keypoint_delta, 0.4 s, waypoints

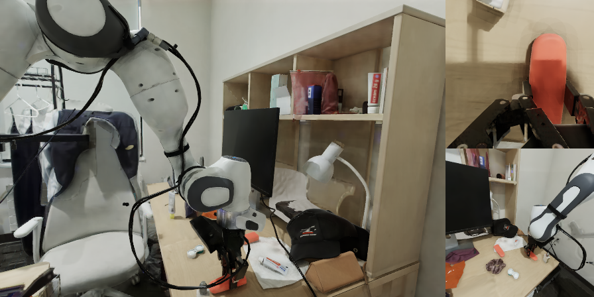R 27 442 557, -2 100 -1, -45 0 89, 39. Camera 461, 0 13 99, 100 -2 0

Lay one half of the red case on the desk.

R500501497487500535522501466
